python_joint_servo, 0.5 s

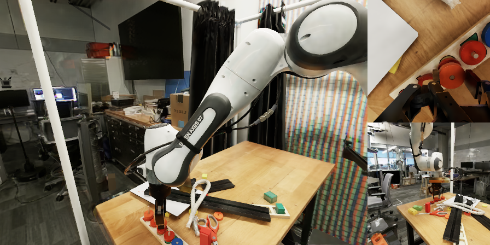R joints 3 29 15 -117 -10 145 -25, 569 192 50, 0 0 -100, -77 64 0, 36. Camera 127 479 530, 72 -65 -24, -68 -73 -3
arm.servo_j([0.059, 0.510, 0.262, -2.038, -0.180, 2.537, -0.438])
arm.gripper.move(0.036)

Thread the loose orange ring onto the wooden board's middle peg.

arm.servo_j([0.063, 0.534, 0.256, -2.033, -0.187, 2.554, -0.434])
arm.gripper.move(0.006)
